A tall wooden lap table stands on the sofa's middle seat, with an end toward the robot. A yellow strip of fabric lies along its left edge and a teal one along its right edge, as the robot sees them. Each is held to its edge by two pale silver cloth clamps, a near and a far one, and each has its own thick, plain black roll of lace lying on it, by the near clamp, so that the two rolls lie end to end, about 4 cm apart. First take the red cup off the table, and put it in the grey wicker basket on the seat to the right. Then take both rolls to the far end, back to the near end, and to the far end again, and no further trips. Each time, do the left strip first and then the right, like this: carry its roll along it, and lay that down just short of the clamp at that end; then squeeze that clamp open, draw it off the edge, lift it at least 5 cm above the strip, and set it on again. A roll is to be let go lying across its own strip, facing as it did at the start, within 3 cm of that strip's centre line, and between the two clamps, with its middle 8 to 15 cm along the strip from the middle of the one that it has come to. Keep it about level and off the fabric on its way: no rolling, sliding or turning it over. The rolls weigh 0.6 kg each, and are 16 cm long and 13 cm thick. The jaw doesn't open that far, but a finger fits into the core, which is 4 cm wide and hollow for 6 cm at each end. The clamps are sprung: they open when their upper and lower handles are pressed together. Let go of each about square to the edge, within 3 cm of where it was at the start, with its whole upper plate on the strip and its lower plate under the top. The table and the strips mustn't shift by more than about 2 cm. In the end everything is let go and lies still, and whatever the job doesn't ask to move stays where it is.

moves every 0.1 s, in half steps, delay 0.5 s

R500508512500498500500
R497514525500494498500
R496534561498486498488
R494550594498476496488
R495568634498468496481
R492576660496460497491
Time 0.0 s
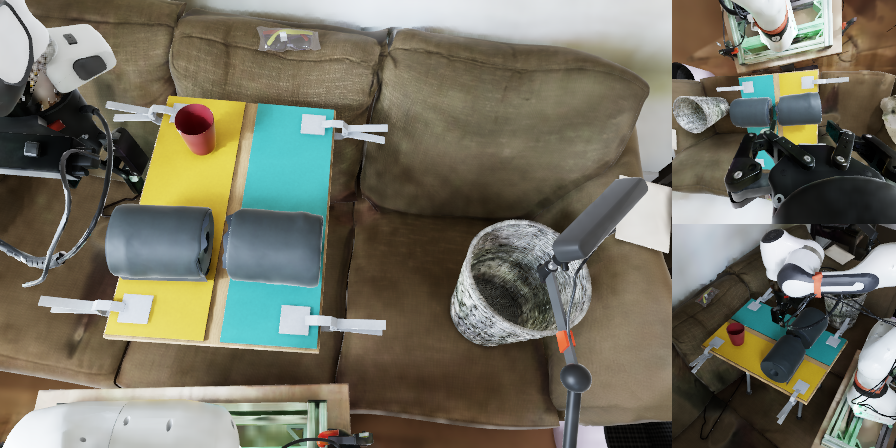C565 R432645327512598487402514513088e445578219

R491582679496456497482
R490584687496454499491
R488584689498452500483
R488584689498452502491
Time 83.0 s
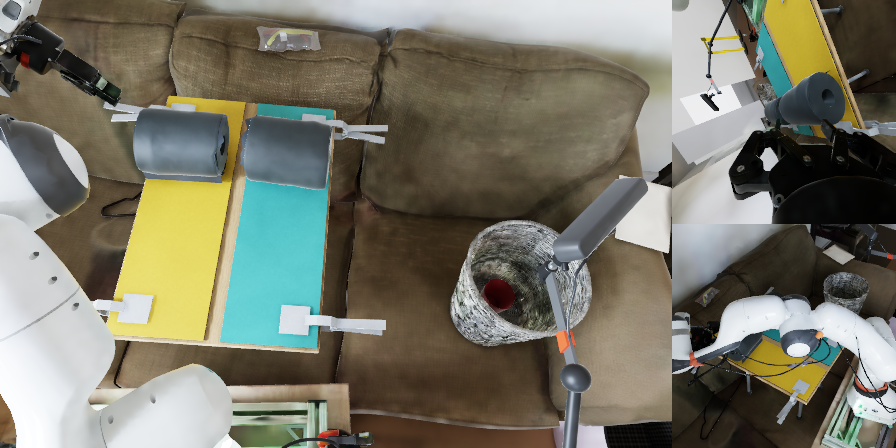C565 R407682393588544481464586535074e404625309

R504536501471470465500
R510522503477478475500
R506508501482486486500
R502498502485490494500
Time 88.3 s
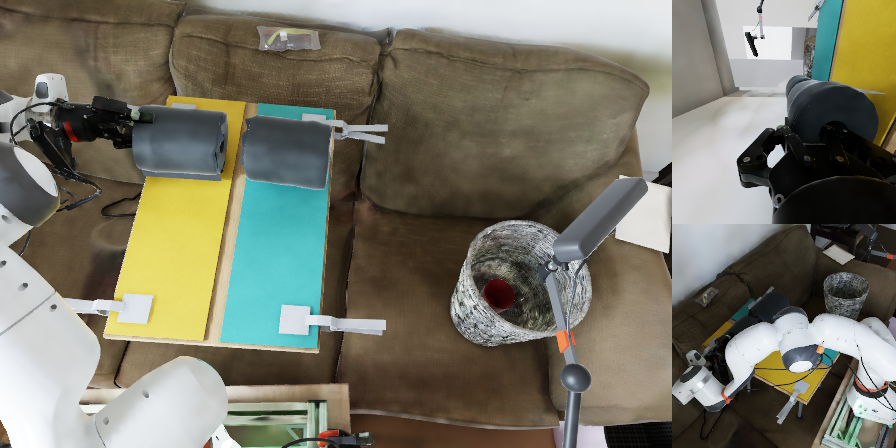C565 R423693391600502499498600501046e399626306

R500476502497500494490
R500480502497500494490
R500486502499500494490
R500492500
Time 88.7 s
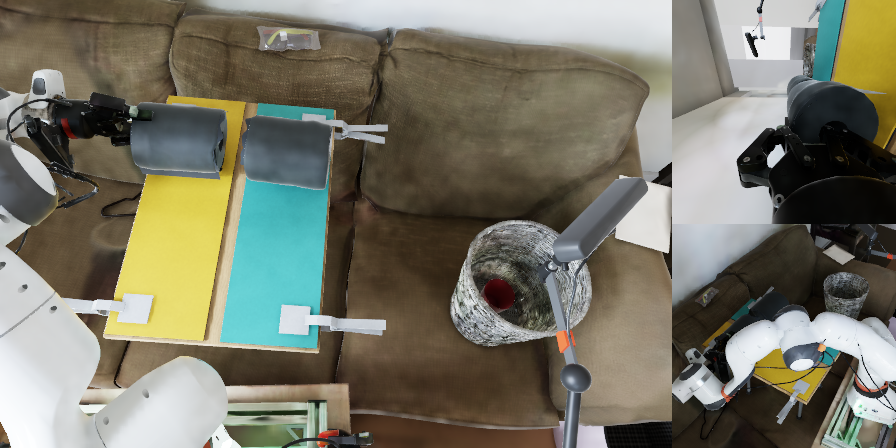C565 R423691391600503499498600501046e400624306

hold
hold
hold
hold
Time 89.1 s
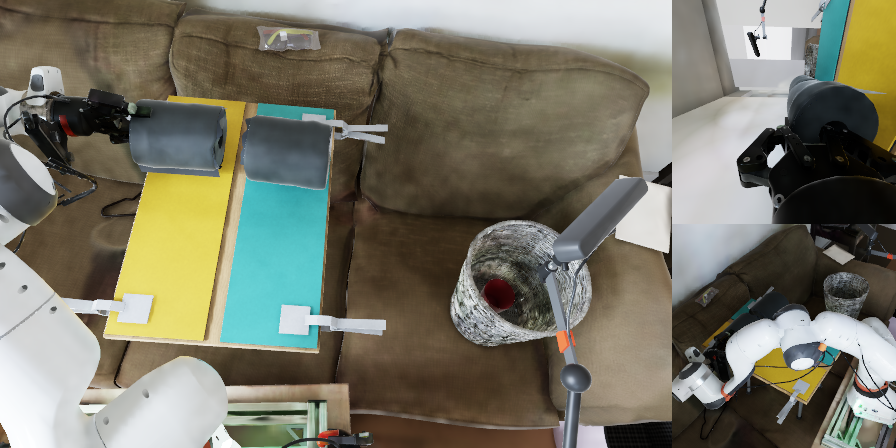C565 R423689391600501499499600500046e400624305

R496500486
R496500470
R493496432
R493494400
R493490364
R493490336503502506490
R497488321503504508490
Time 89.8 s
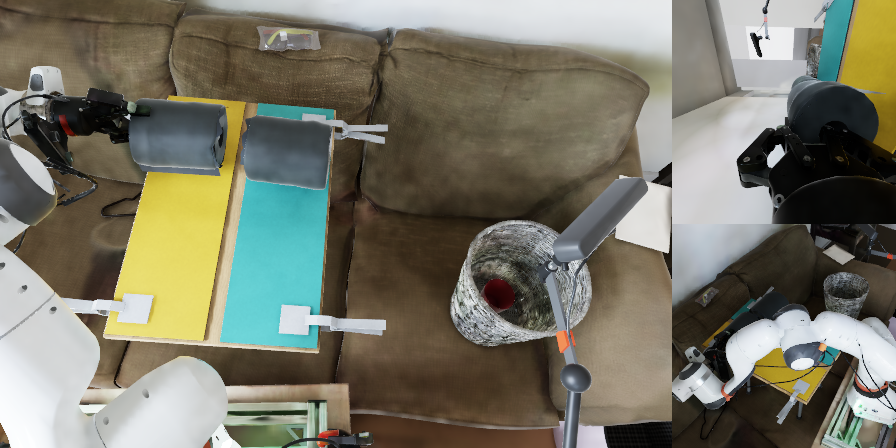C565 R423688390600499499501600499046e399622304

R501488316505504507490
R504492326505502507490
R506494338505502507490
R506504360505504507490
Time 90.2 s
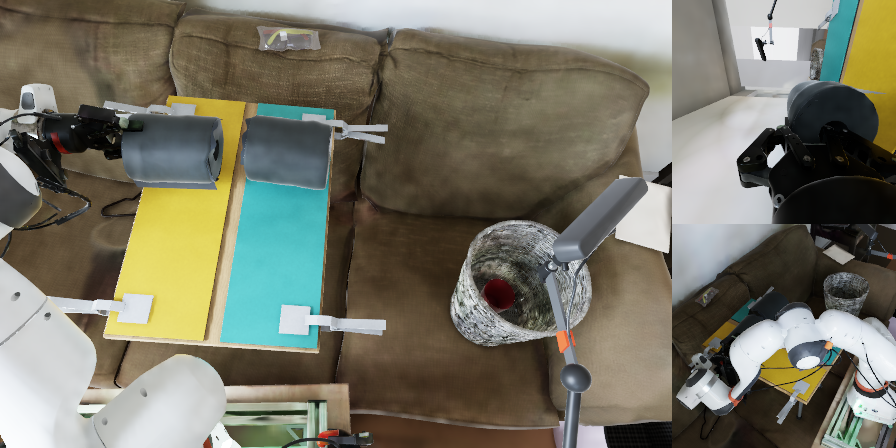C565 R421688377600496499503600498046e399616299

R507512380505504507490
R507526412507504505490
R506538439507506507490
R503546461507506507490
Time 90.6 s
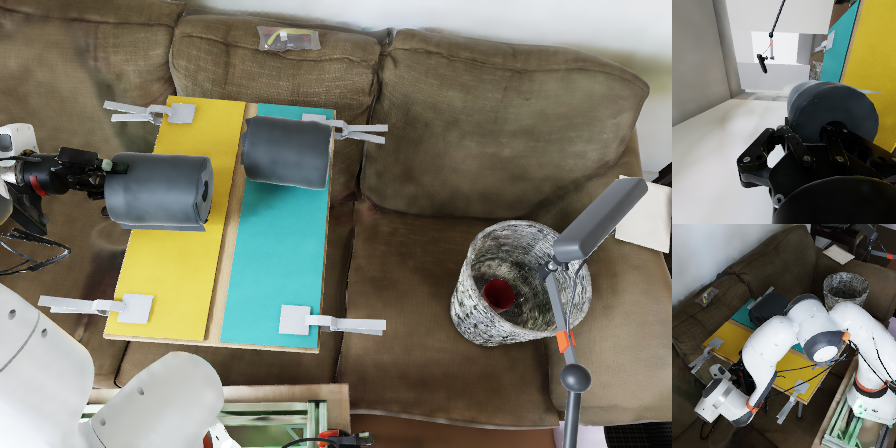C565 R420687353600497500503600497046e400605291

R501548476505506509490
R496544482505506507490
R494540485505506507490
R492534485505508507490
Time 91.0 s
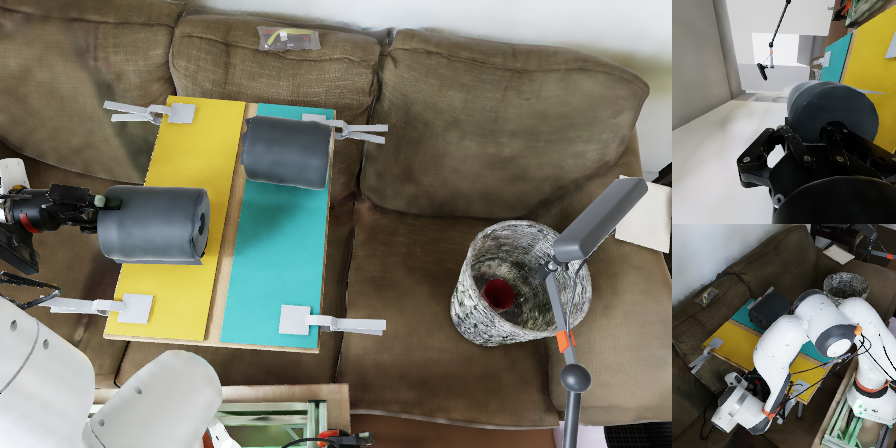C565 R420689340600496500504600497046e401601287

R492528485507508507490
R492522485507508507490
R490520487505508507490
R490520487505508507490
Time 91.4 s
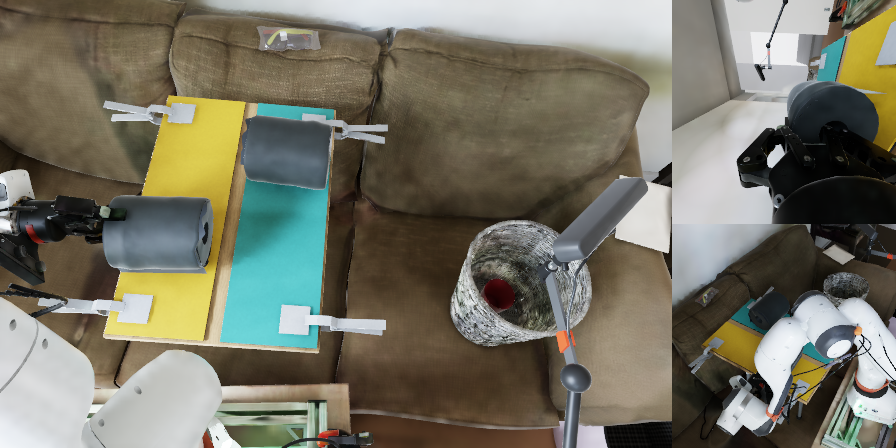C565 R421693338600497501503600497046e401601287

R490520487505508507490
R491516491505508505490
R493512495502506504490
R496508501
